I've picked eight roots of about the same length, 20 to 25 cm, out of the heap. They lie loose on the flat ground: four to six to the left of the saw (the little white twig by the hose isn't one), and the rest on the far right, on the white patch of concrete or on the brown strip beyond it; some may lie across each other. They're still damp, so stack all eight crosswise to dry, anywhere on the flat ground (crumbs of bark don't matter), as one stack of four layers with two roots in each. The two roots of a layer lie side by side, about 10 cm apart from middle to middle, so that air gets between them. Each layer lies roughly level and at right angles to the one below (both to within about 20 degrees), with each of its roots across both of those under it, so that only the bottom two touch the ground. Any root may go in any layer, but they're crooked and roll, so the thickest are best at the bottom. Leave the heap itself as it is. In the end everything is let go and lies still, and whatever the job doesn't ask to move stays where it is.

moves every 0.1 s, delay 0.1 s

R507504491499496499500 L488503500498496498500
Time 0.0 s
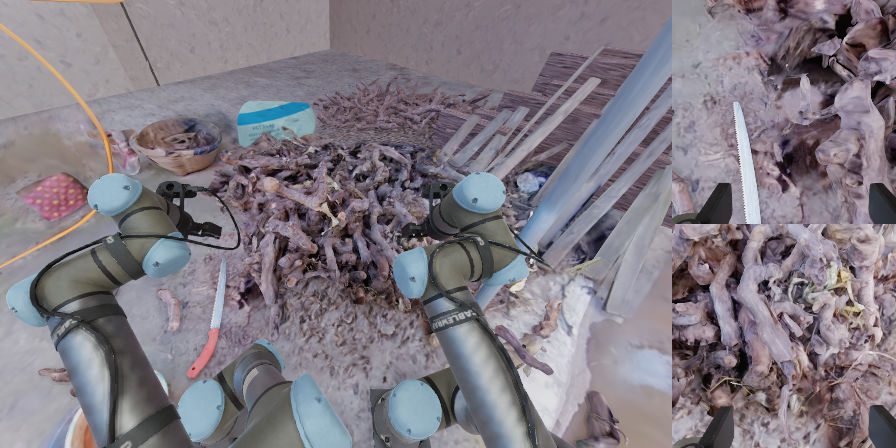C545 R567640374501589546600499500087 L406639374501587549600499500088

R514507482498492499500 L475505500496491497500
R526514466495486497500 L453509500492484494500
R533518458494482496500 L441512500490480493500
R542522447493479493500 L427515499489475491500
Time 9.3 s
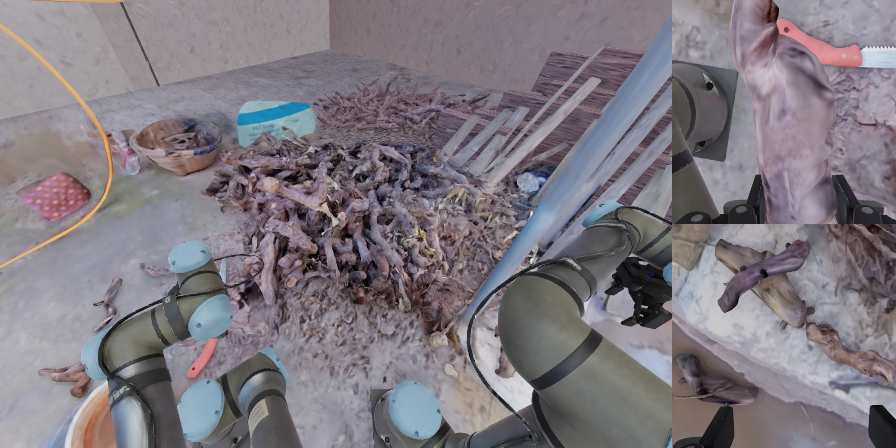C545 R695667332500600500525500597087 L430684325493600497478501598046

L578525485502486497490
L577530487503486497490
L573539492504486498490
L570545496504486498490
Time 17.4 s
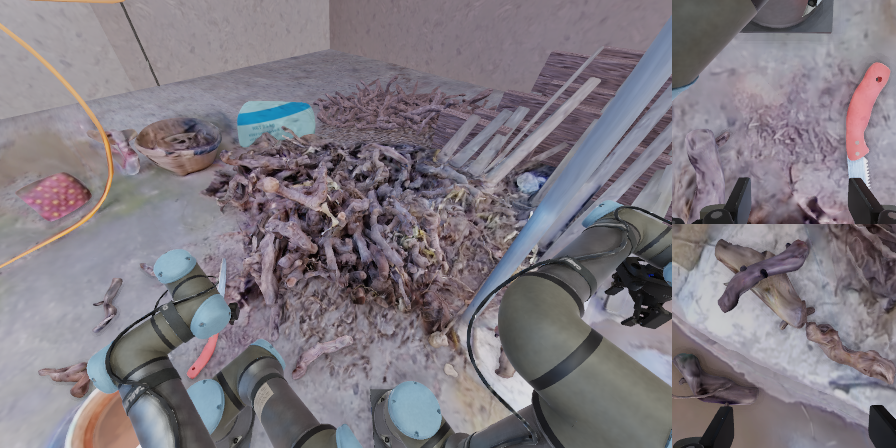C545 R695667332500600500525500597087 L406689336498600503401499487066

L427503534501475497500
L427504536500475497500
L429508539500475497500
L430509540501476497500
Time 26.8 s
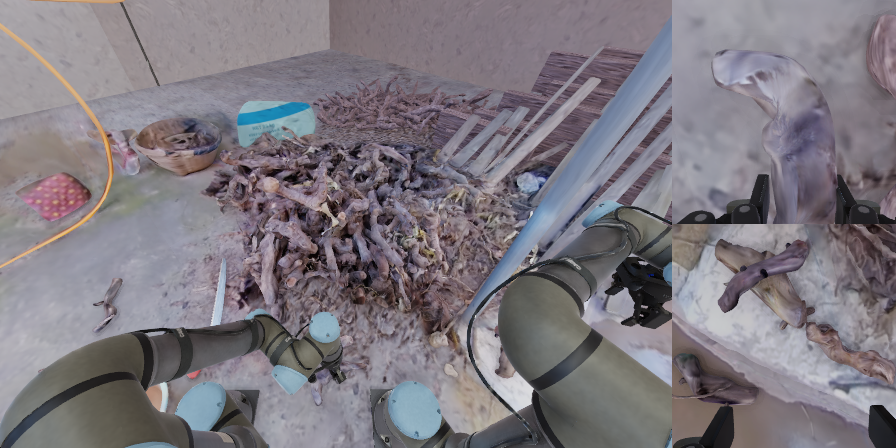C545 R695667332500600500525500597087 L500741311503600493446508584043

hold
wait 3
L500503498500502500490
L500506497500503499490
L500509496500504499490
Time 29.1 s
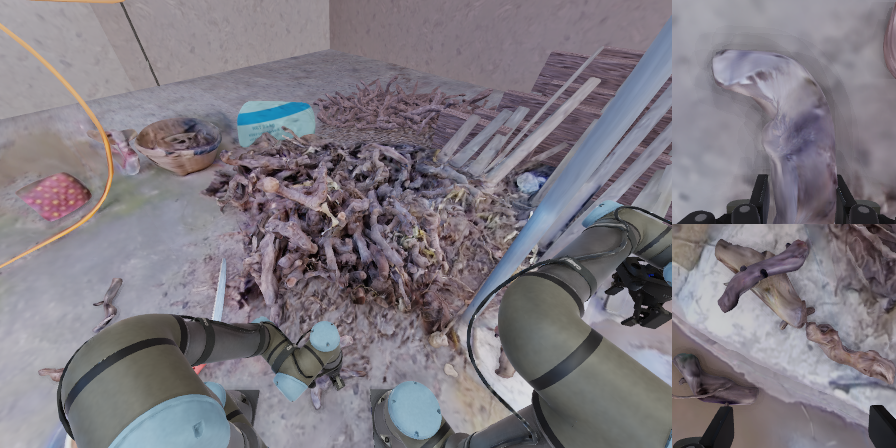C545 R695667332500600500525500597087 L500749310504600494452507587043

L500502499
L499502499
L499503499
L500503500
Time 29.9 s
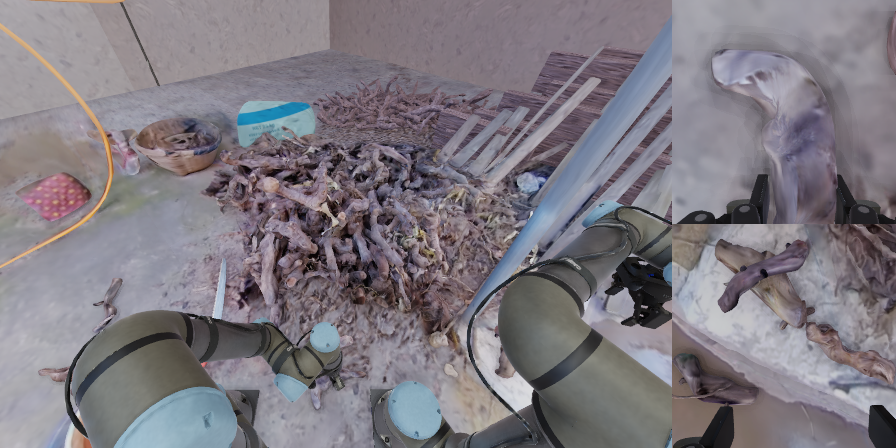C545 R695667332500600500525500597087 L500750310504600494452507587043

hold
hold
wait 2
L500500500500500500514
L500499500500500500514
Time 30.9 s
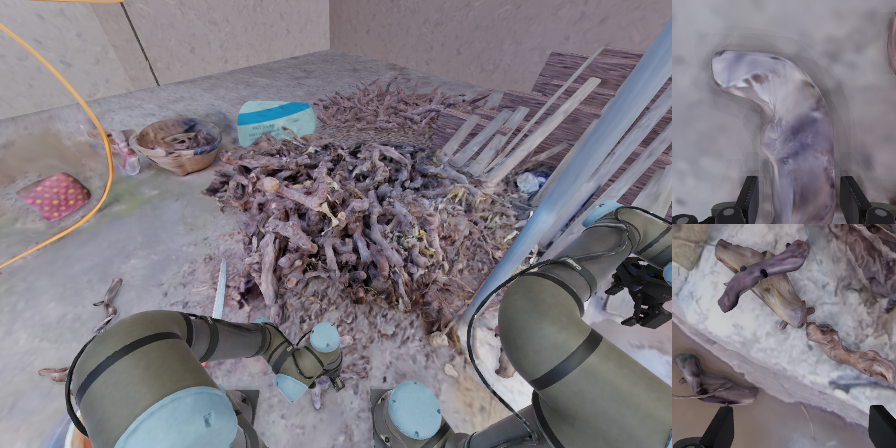C545 R695667332500600500525500597087 L500750310504600493452508587056

L499469503
L499460503
L501446508
L504441510501500501500
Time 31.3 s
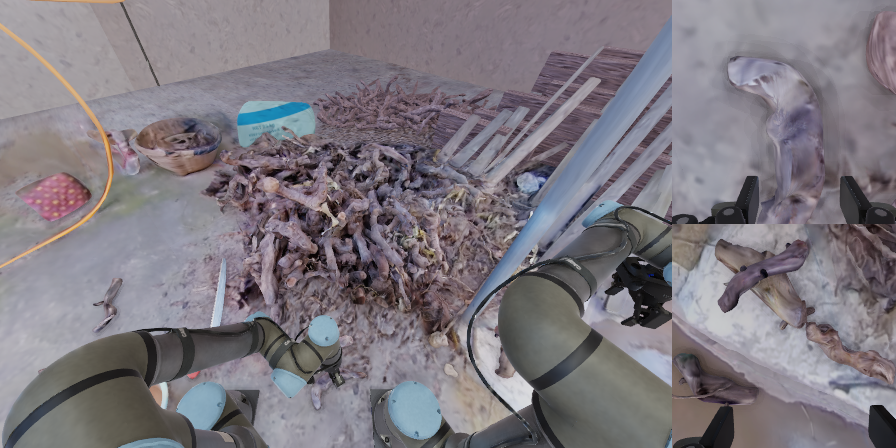C545 R695667332500600500525500597087 L500734311504600493452507587056

L508441514502500501500
L510447515503500501500
L509460513
L508468511502500501500
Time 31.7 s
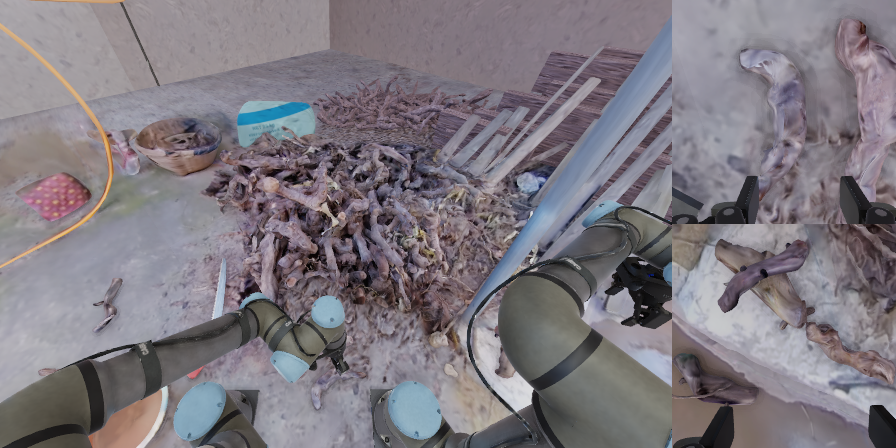C545 R695667332500600500525500597087 L503716316502600496452505587056

L504484506
L502492503
hold
hold
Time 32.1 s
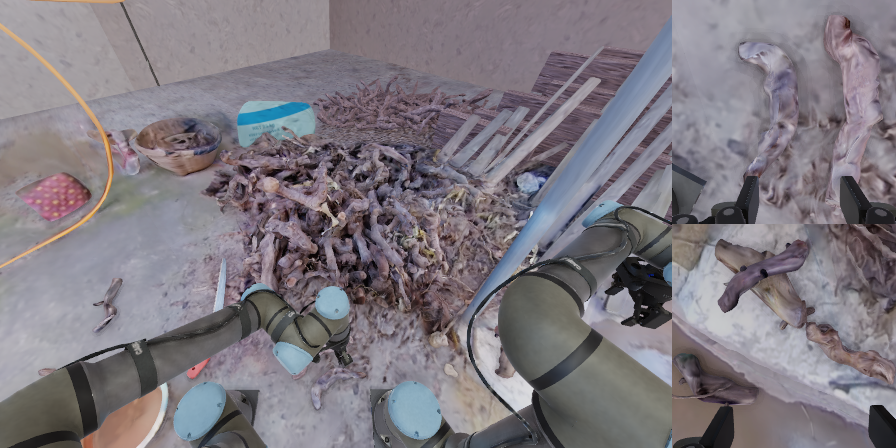C545 R695667332500600500525500597087 L504713318502600497452503587056

R500500500500500500483 L488497500499496500500
R500500500500500500483 L476493500498492500500
R500500500500500500484 L455488501498484501500
L444485501498480502500
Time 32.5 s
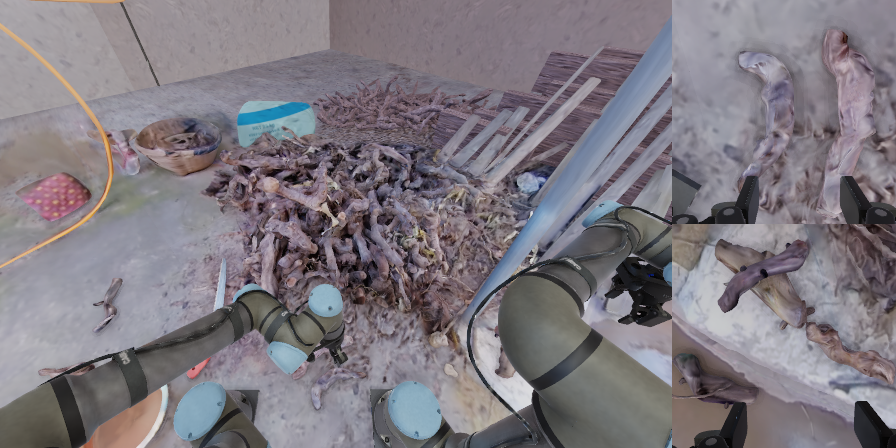C545 R695667332500600500525500597070 L496711318502600495444505583056

L430484504498475502500
L425484506498474502500
L421486509499474503500
L421488510500474503500
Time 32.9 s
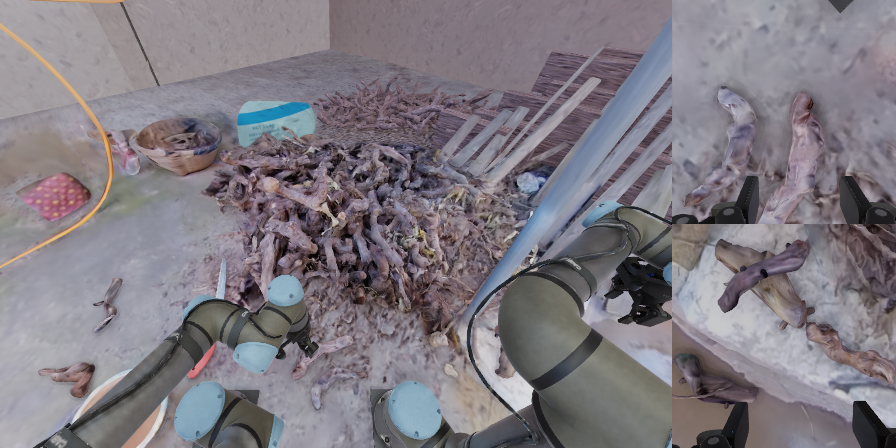C545 R695667332500600500525500597070 L470705320501600493420504560056

L422491512501475503500
L422493513501475503500
L423495514501476502500
L422497515501477502500
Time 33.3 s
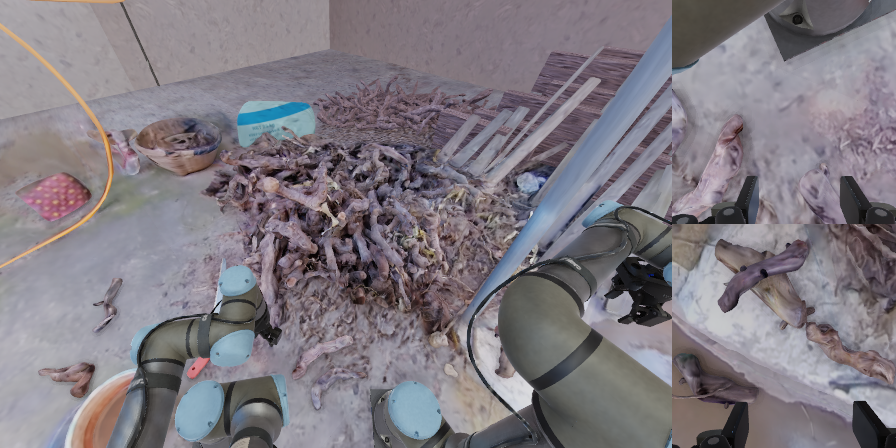C545 R695667332500600500525500597070 L441702325499600495405501532056

L423499517501478501500
L422501518501479501500
L422502519501479499500
L422502520502480499500
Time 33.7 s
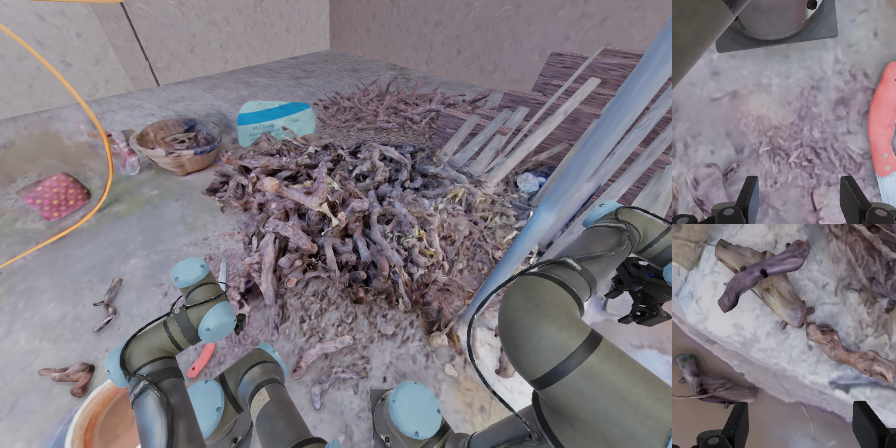C545 R695667332500600500525500597070 L412702332499600496400499505056

L423504521501481498500
L423505522501482499500
L423507522500482498500
L423507522501482498500
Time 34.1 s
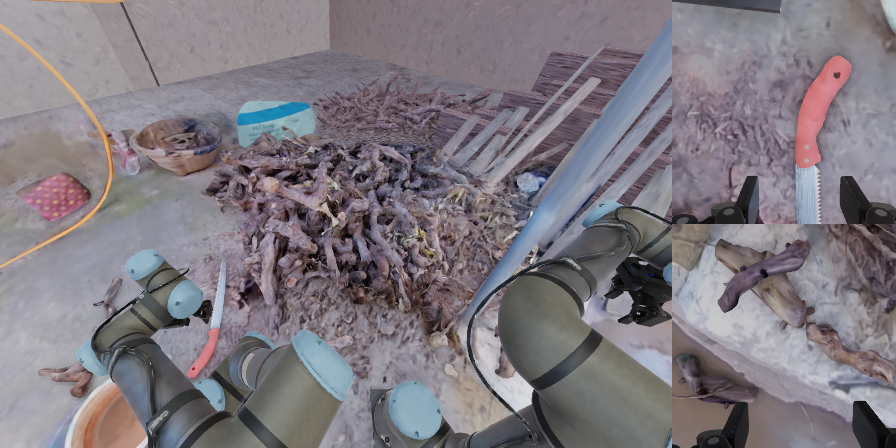C545 R695667332500600500525500597070 L381704341502600497402502479056

L423508522501483498500
L423508522501484498500
L423509522500484499500
L423510521500484498500
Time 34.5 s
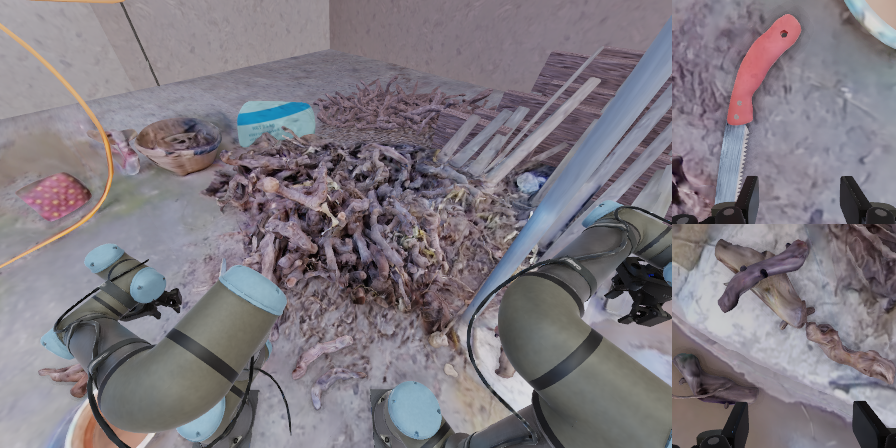C545 R695667332500600500525500597070 L356707348505600499408504461056

L423511521500485499500
L423511521500485499500
R504512504503496502500 L424511521500485499500
R507524507505491504500 L423511520501485499500
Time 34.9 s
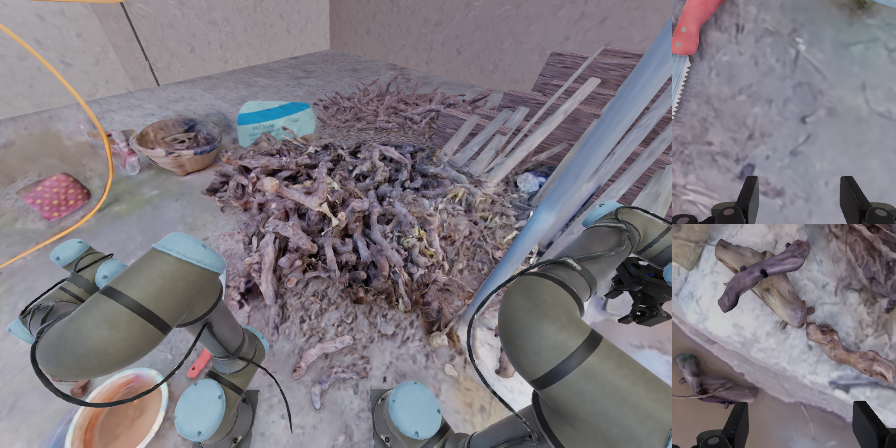C545 R696667333499600501524499597070 L328710356506600500417505444056

R514545513510483506500 L422512519501486499500
R517557516512477507500 L422512519501486499500
R522569521514471505500 L423513518501485499500
R523573524513468503500 L424513517501485498500
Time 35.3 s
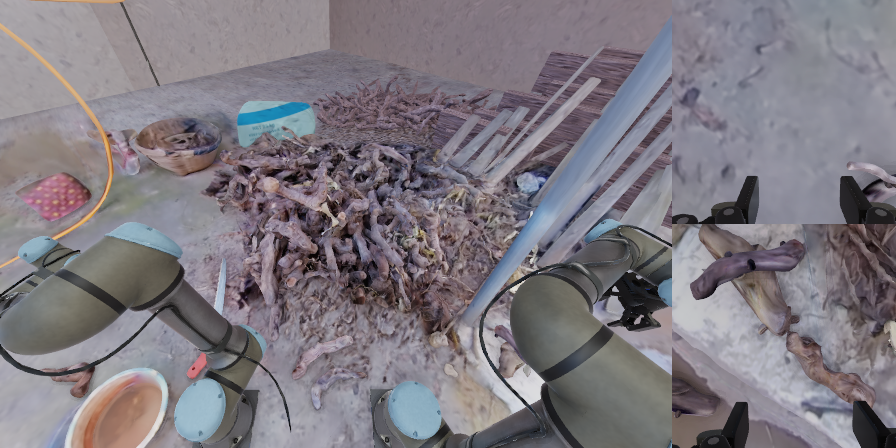C545 R703689340489598515493484598070 L296715364507600503431507428056

R524575529508464497500 L426515516501485498500
R523574531504461492500 L427517516501486498500
R518569530498464488500 L443522513501488499500
R514566525495469489500 L457526510501491499500
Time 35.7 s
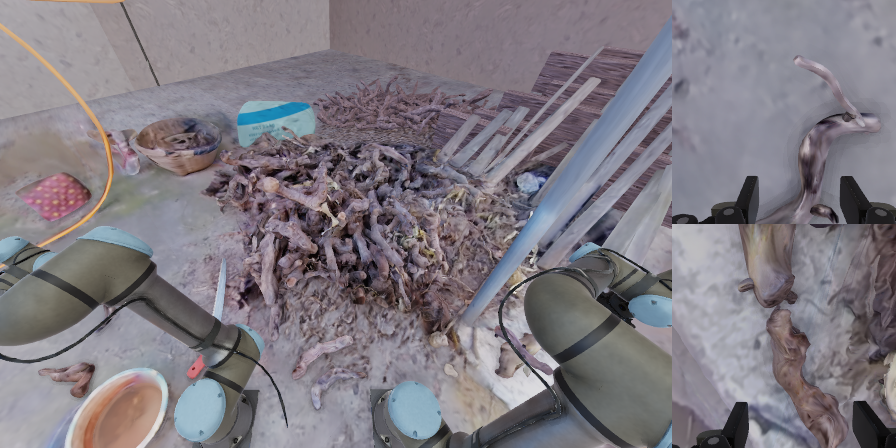C545 R711715350491599514448484584070 L272722369508600505443509418056

R506551516494483492500 L479528506501495499500
R502540509497492496500 L489528504
R499521502 L499518502
R500510501 L501509501
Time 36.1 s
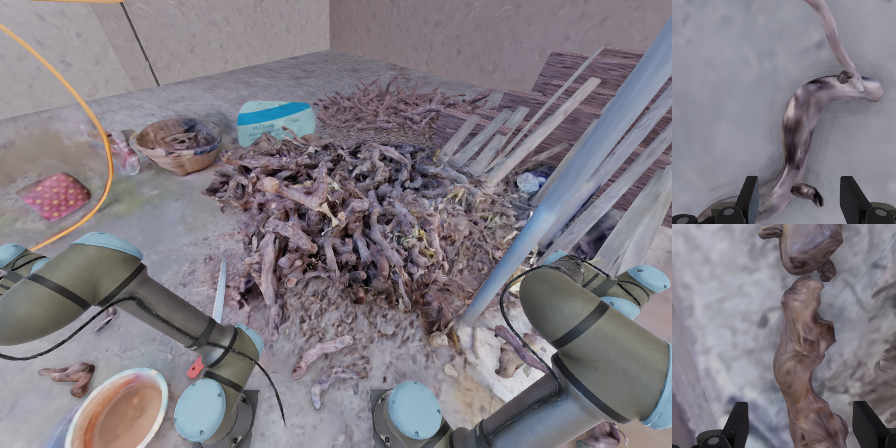C545 R712728354495599509438490578070 L267729370509599506446510416056

hold
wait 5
R499509500
R498517501
R497528502
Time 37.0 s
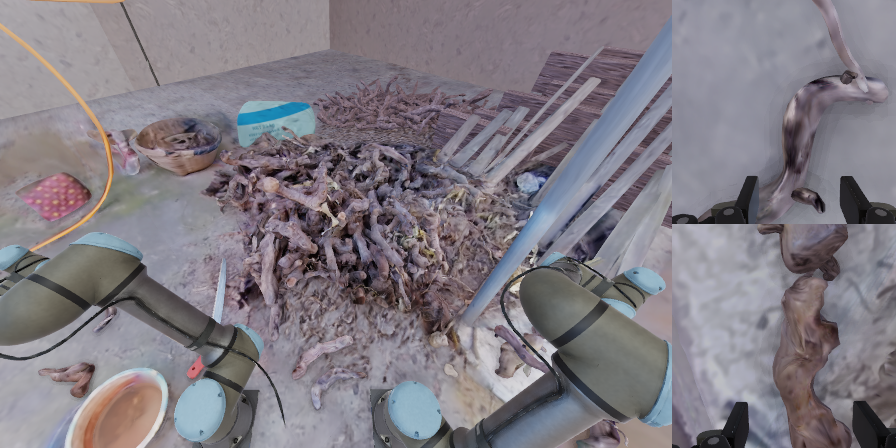C545 R711732354495599509438490578070 L268730371509599506446510416056

R497533503501500501500
R498534503
R498531503
R499523502
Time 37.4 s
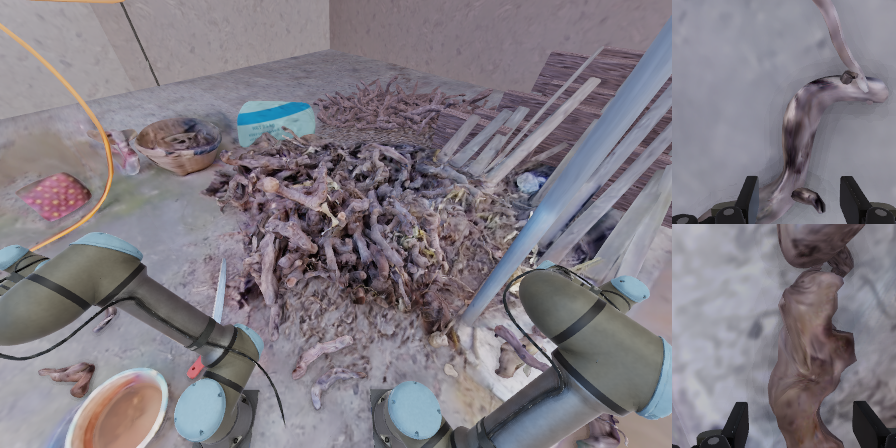C545 R711742355495599510438489578070 L268730371509599506446510416056

R498518502
R499509501
R499504500
hold
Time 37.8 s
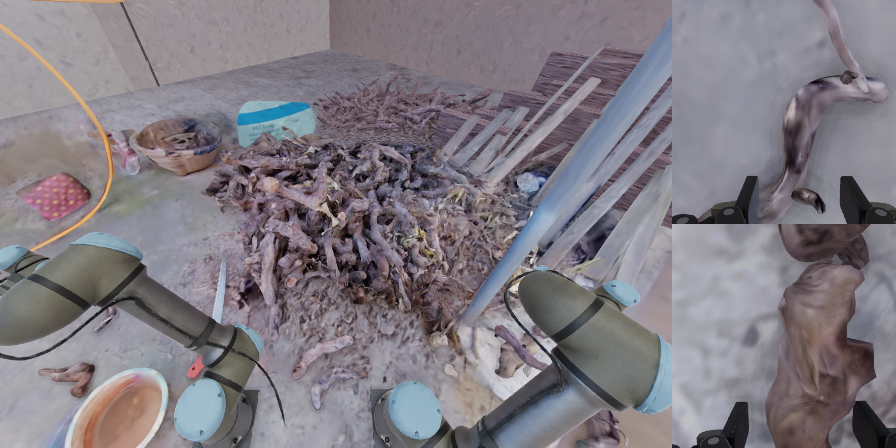C545 R710746355494599510438489578070 L268730371509599506446510416056

hold
R500500500500500500460
R500499500500500500460
R500499500500500500460
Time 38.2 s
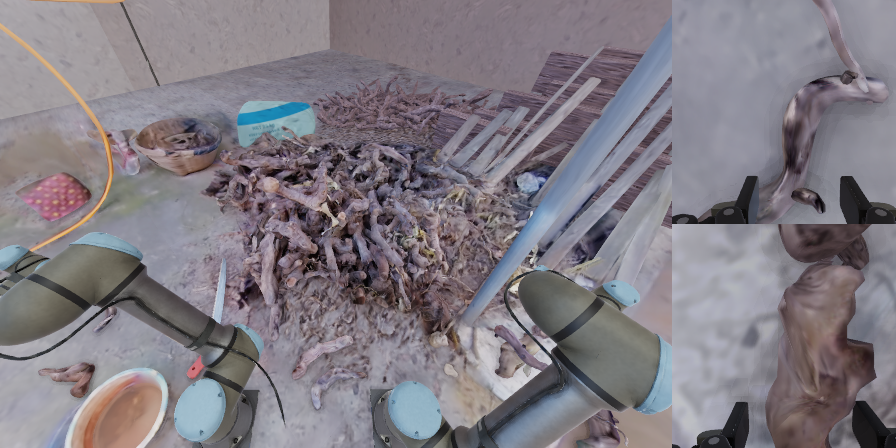C545 R710746355494599510438489578049 L268730371509599506446510416056

R500499500500500500460
R500498501500500500460
R500498501500500500460
R500498501500500500460
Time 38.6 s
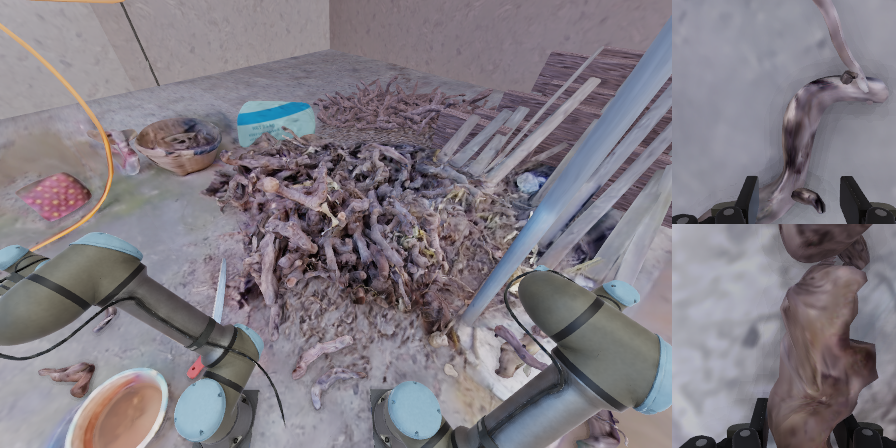C545 R710747355494599510438489578044 L268730371509599506446510416056

R501498501
R501498501
hold
hold
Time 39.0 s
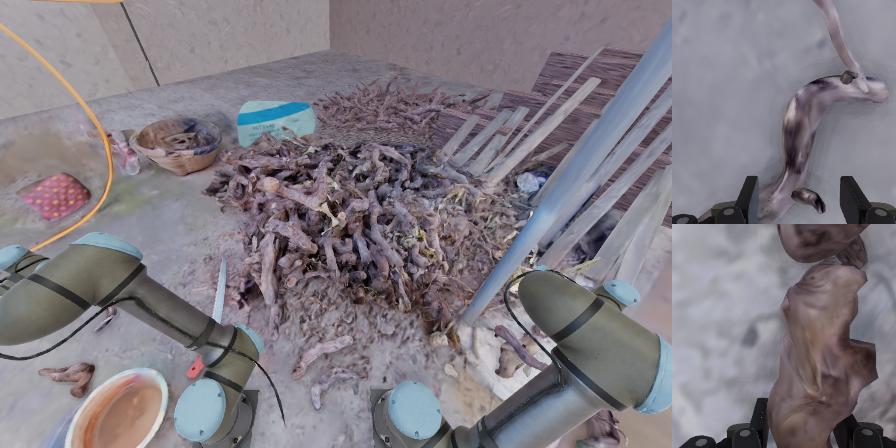C545 R710746355494599510438489578044 L268730371509599506446510416056

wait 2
R500488500
R500476500
R498463498
R496459496501501500490
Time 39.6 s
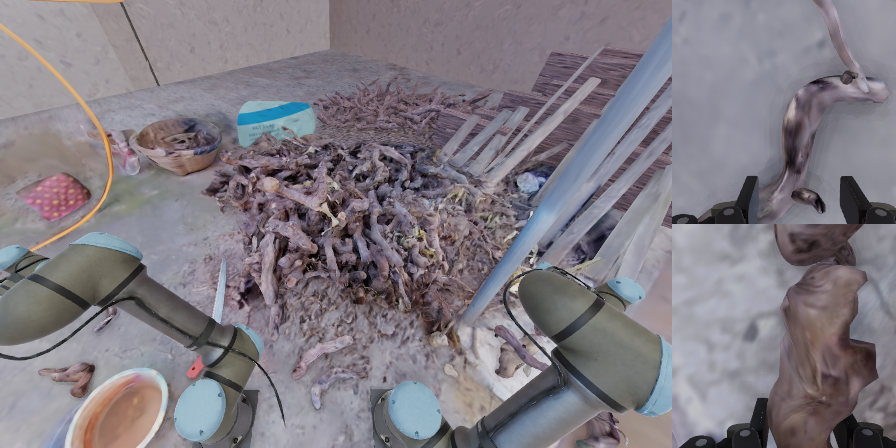C545 R710739355494599510438489578044 L268730371509599506446510416056

R485458484503503501490
R476460473505504501490
R460464460506506502490
R453465456506506502490
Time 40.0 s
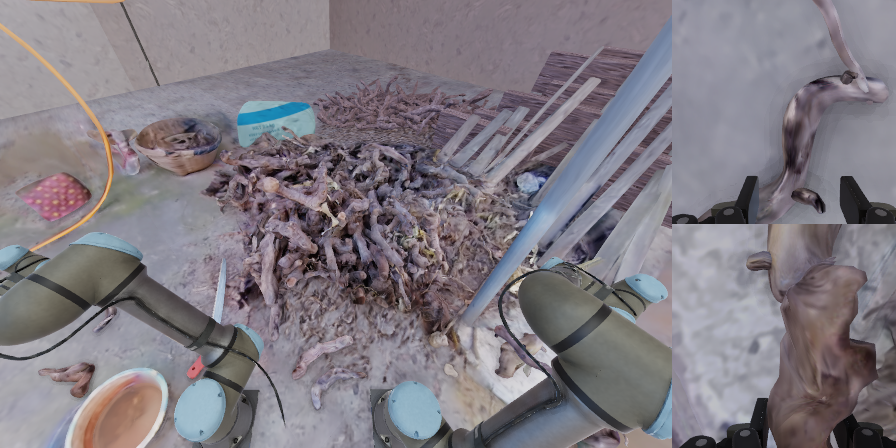C545 R702724347494599515442484580044 L268730371509599506446510416056

R444467454506507503490
R442469456505506503490
R438472460503506502490
R436474463501505501490
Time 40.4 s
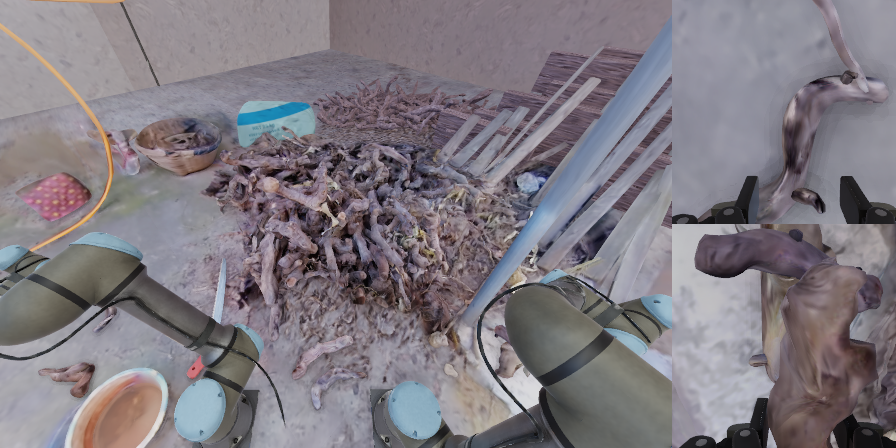C545 R681712331492597522449477583044 L268730371509599506446510416056

R432475468499504500490
R430476472497503500490
R428477478496502500490
R427478481495501499490
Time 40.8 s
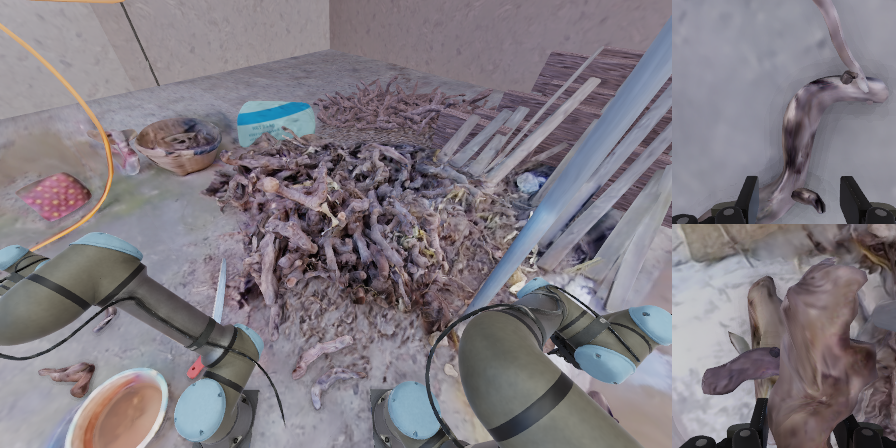C545 R656702321493598520453479586044 L268730371509599506446510416056

R425480486494499498490
R424481489493497498490
R423482493493495498490
R424483495493493498490
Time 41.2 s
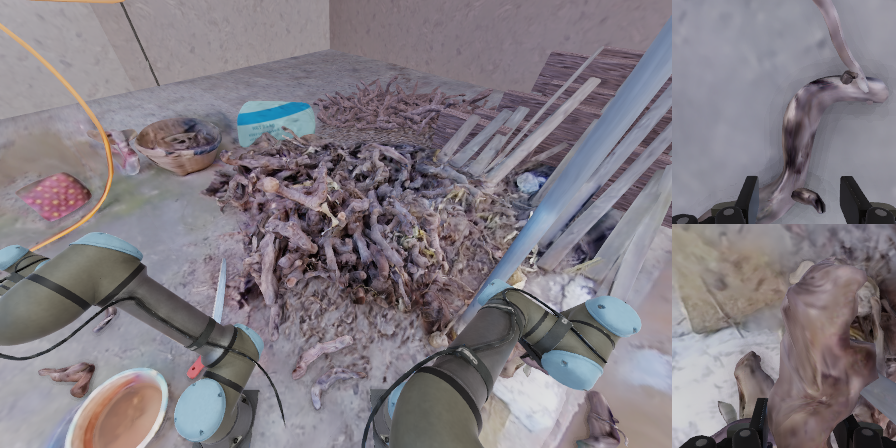C545 R628694317495599512450487585044 L268730371509599506446510416056

R423485499494490497490
R423486502494487497490
R425489505495485498490
R428490507496484498490
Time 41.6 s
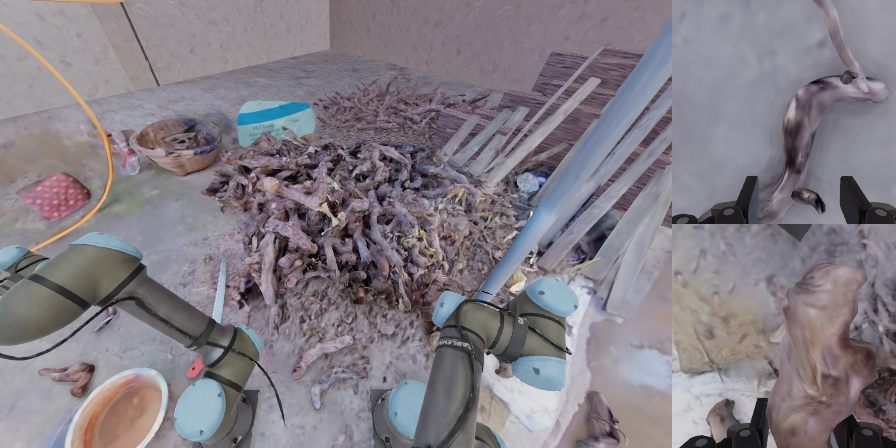C545 R600688317498600504437495577044 L268730371509599506446510416056

R434494507497483499490
R437495508497483499490
R441498507498483499490
R442499508499482499490
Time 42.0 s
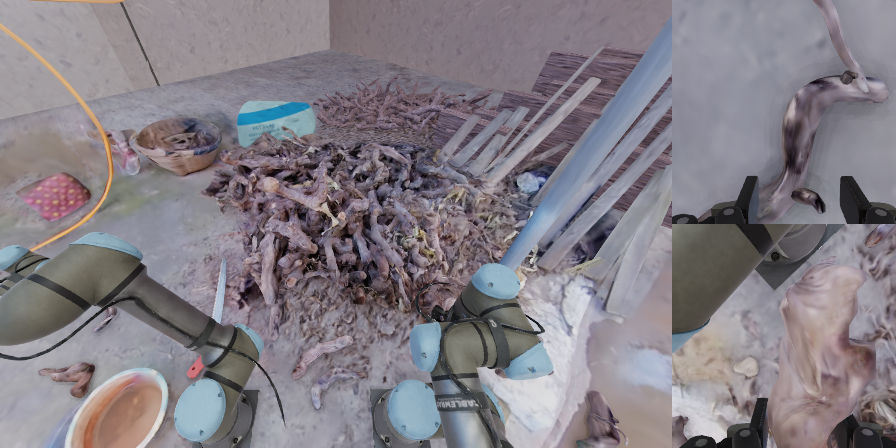C545 R574686321499600500420499560044 L268730371509599506446510416056

R442501507500481500490
R441504505499481500490
R437509503500481501490
R435512501501480500490
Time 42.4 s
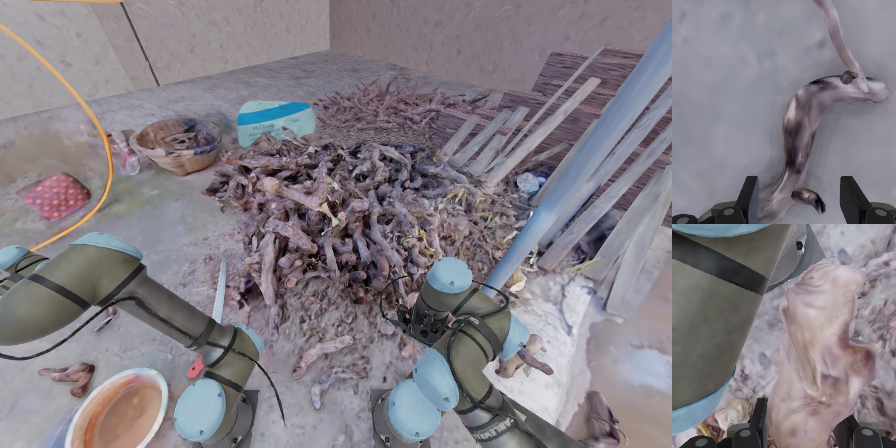C545 R554687323498600500409498541044 L268730371509599506446510416056

R431519498502478500490
R429523495502476500490
R429530490502476499490
R431534486503477498490
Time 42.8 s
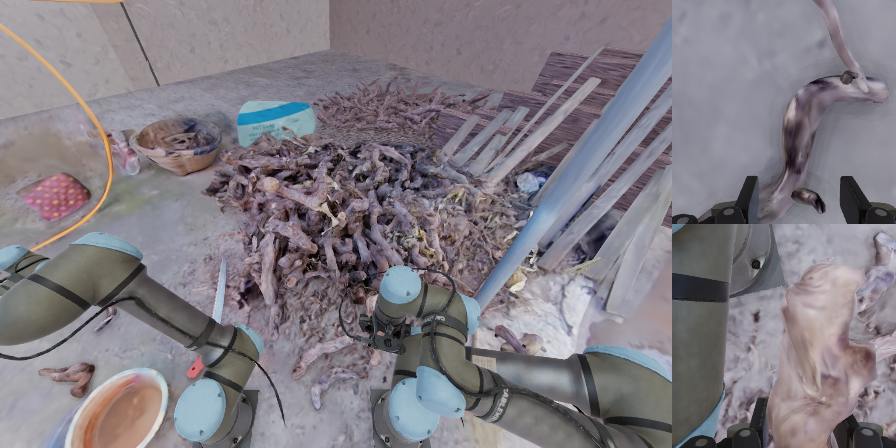C545 R525696321497600502400497510044 L268730371509599506446510416056

R435541481503479495490
R438544479502480494490
R443550477500482493490
R447553476500483493490
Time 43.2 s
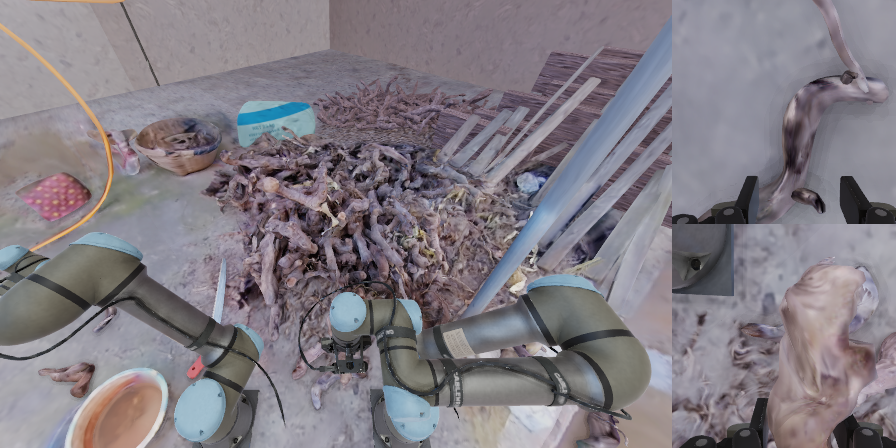C545 R505709314502600504401503487044 L268730371509599506446510416056

R459555478500487493490
R469554482500489494490
R485545491500494496490
R494536496500497498490
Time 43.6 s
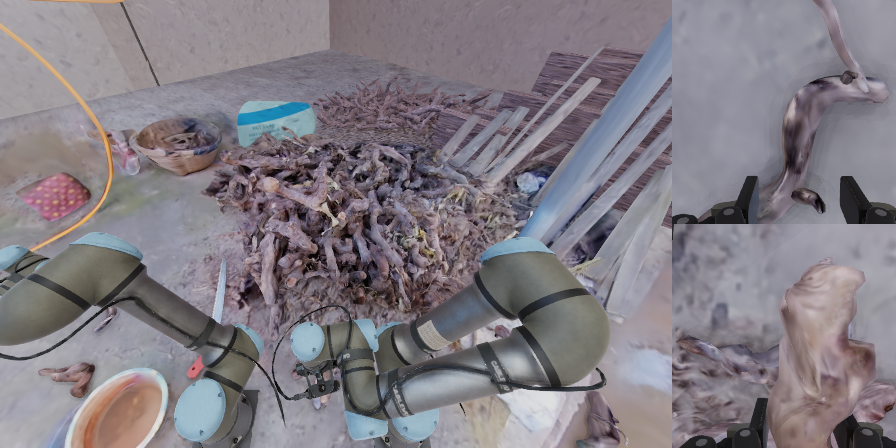C545 R492730307508600505404509473044 L268730371509599506446510416056

R501519500
R501509500
R501502500
R502502500
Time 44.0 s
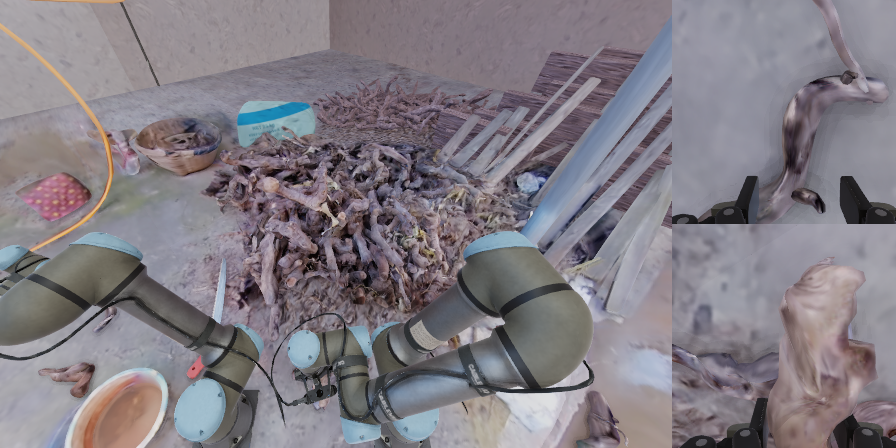C545 R492733307509600505404510473044 L268730371509599506446510416056

R502502500
R502501501
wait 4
R500504499499500501490
R500507498499500502490
R500510497498500503490
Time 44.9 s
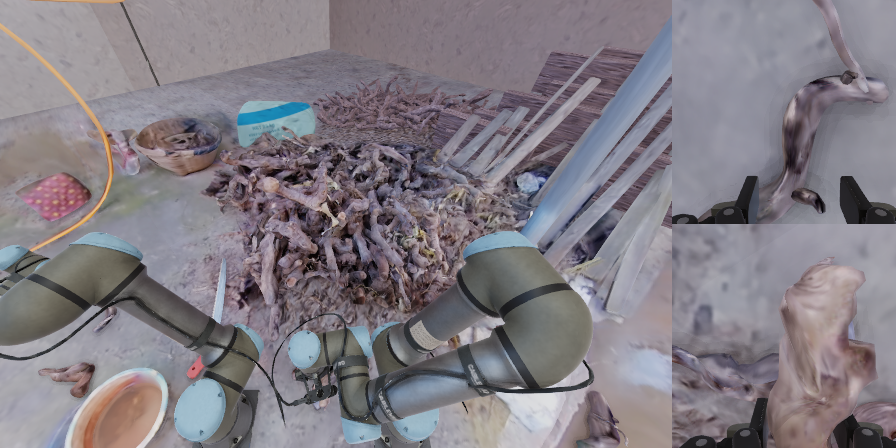C545 R492734307508600504404509472044 L268730371509599506446510416056

R500510497498500503490
R500510497498500504490
R501510498498500504490
R501508498
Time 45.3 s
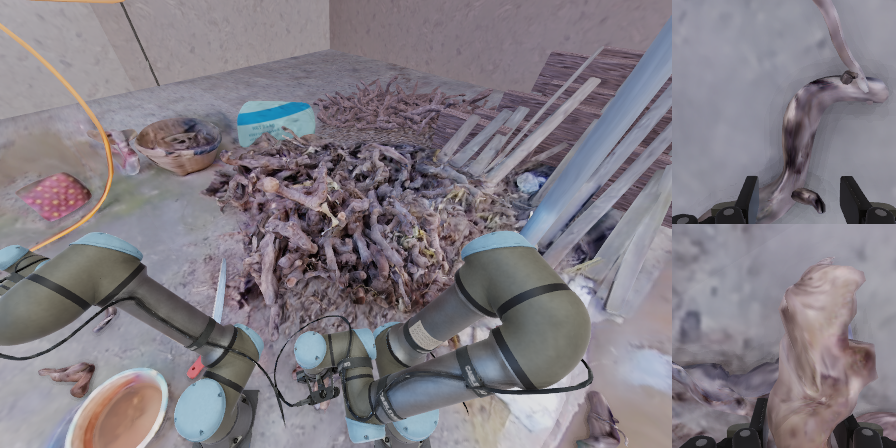C545 R492738306503600502404504472044 L268730371509599506446510416056

R500506499
R500504500
R500503500
R500502500
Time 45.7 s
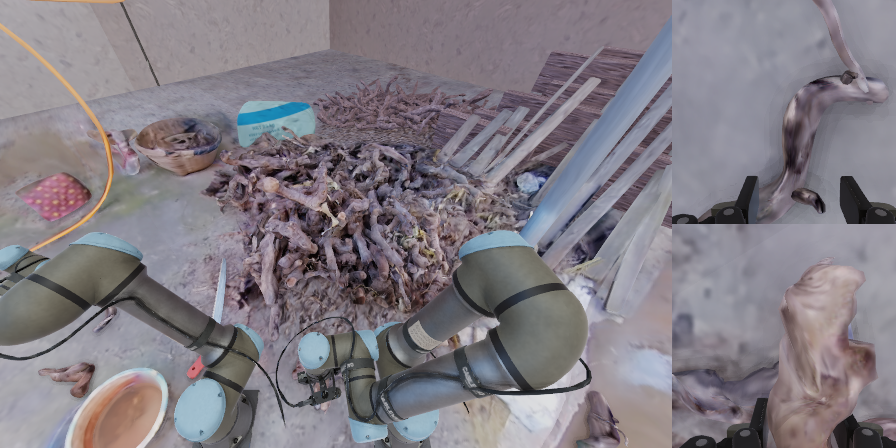C545 R492740306502600501404503472044 L268730371509599506446510416056

R500502500
R500502500
R501502500
R501502500
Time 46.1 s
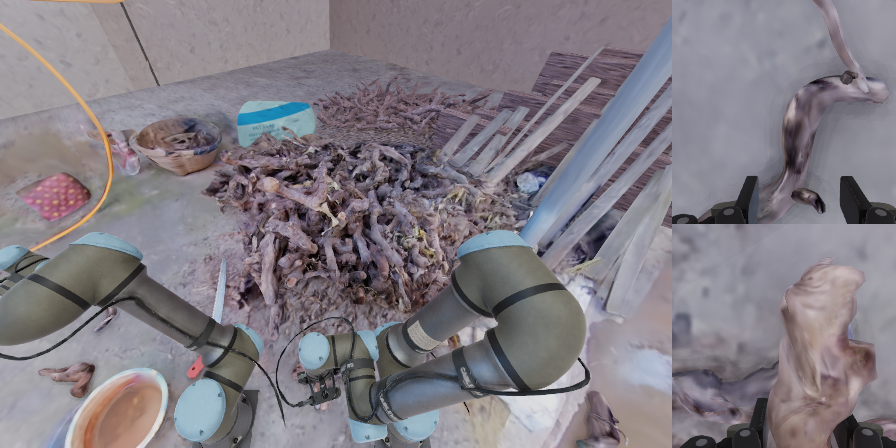C545 R492740306502600502404502472044 L268730371509599506446510416056

R500500500
hold
hold
hold
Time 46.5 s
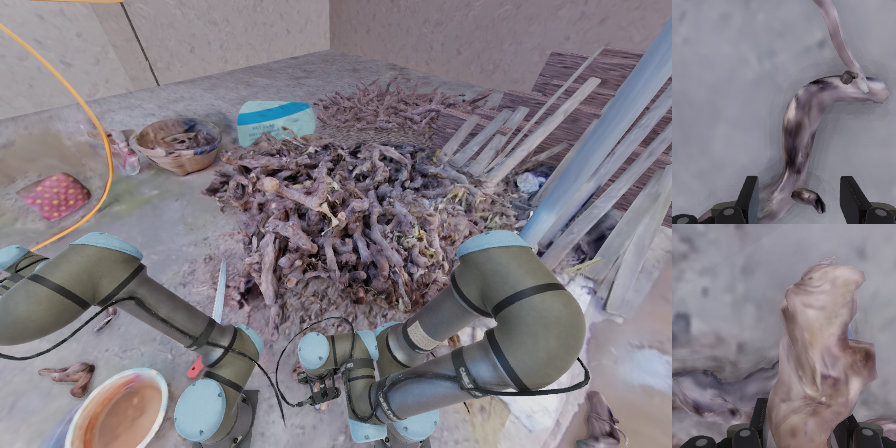C545 R492740306502600501404502472044 L268730371509599506446510416056

hold
R500500500500500500514
R500500500500500500514
R500499500500500500514
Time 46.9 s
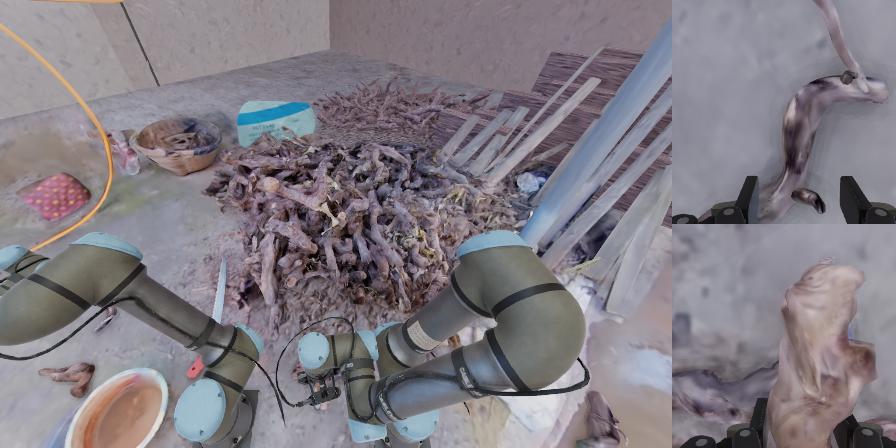C545 R492740306502600501404502472047 L268730371509599506446510416056

R500499500500500500511
R499491500
R499484500
R498468500
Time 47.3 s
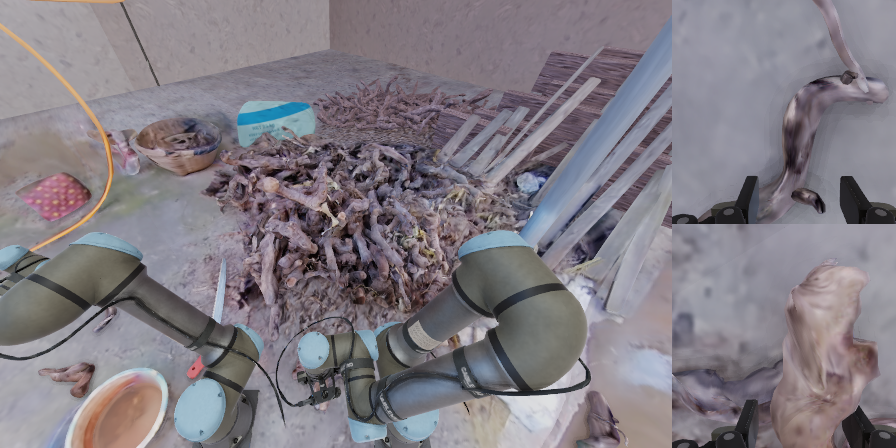C545 R492737306502600501404503472058 L268730371509599506446510416056

R499459500
R498445506
R500441513
R499442521
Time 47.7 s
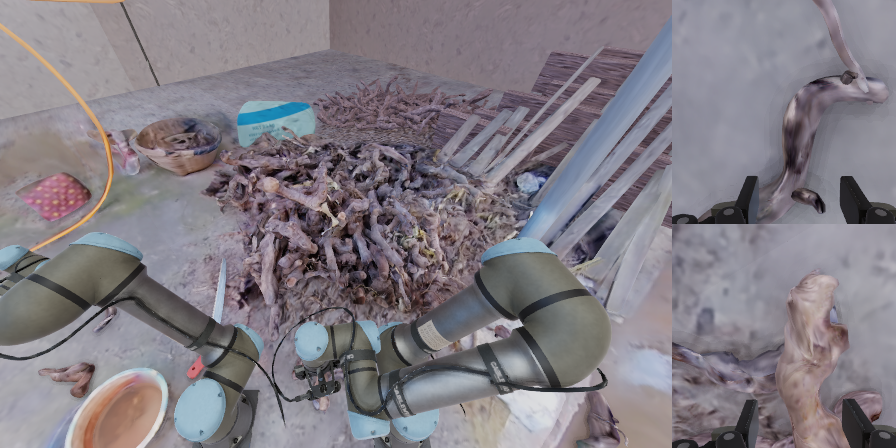C545 R491720308502600501404503472058 L268730371509599506446510416056

R500449525
R500461523
R501470519
R501485510
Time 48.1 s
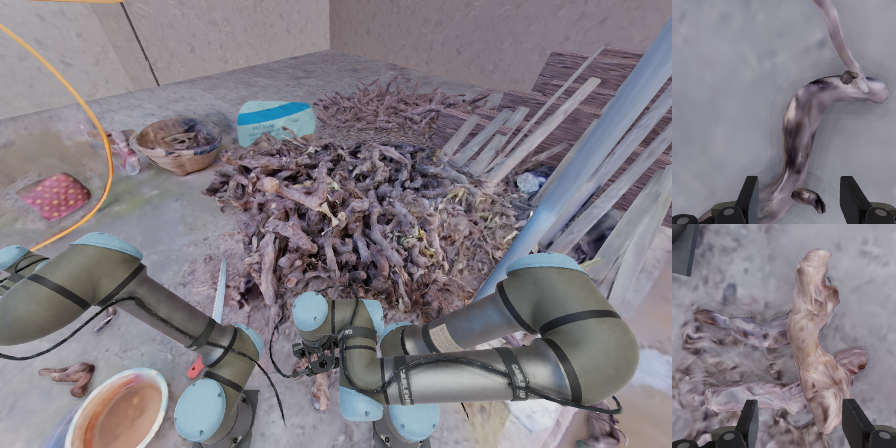C545 R492704316502600501404503472058 L268730371509599506446510416056

R500493505
hold
hold
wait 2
R512499501499505500529
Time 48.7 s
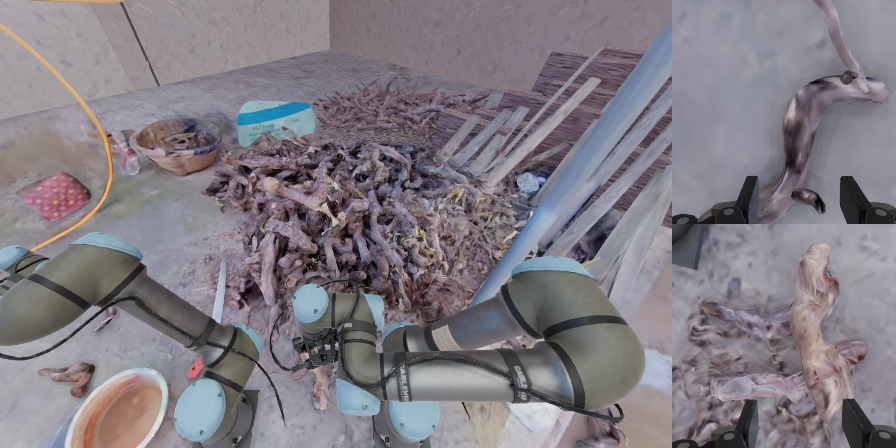C545 R492702317502600501404503473058 L268730371509599506446510416056

R523499503497510500529
R544498505495520500529
R556498506494526499516
R571497505493533498500
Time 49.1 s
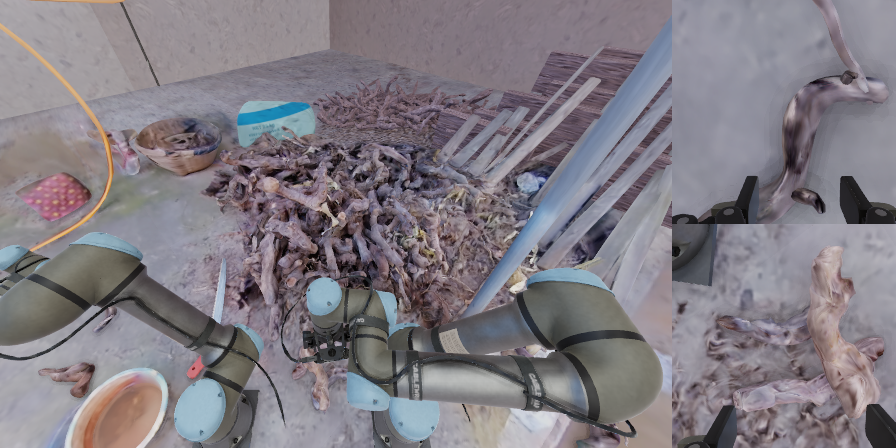C545 R505701319502600496400502493087 L268730371509599506446510416056

R576497505493536497500
R579497504494539495500
R578497503495539494500
R578499501496539494500
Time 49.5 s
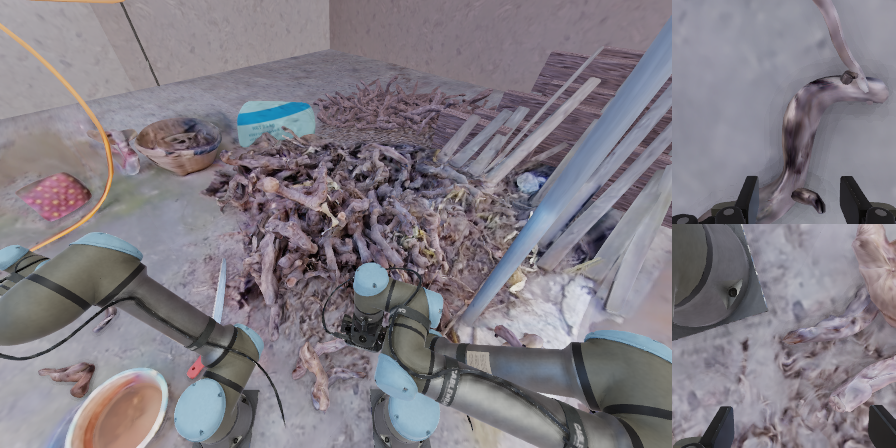C545 R537700320504599486411510545087 L268730371509599506446510416056

R578498499498540494500
R578501496500541492500
R579502494501541491500
R578505491502541490500
